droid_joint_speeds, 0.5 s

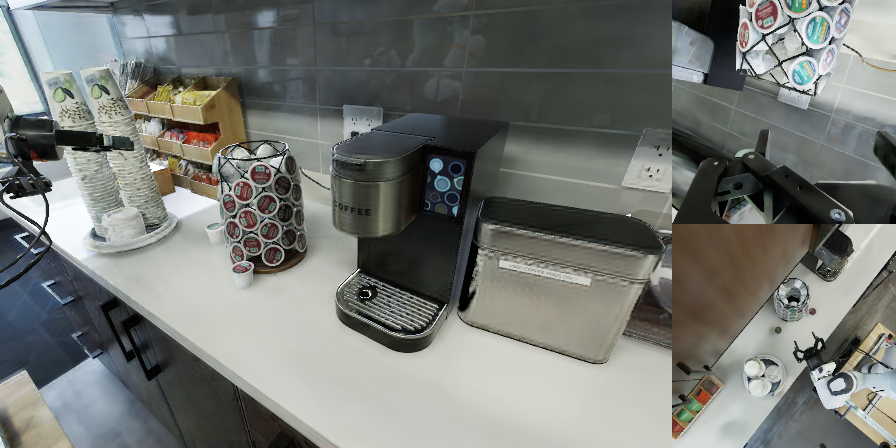R joints 38 -29 11 -153 -85 111 107, 442 166 304, 87 -45 -20, 39 88 -28, 88. Camera 171 -542 462, 70 54 -47, 60 -80 -3

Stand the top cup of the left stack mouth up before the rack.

[0.32, 0.08, -0.03, 0.01, -0.82, 0.02, 0.72, 0.00]
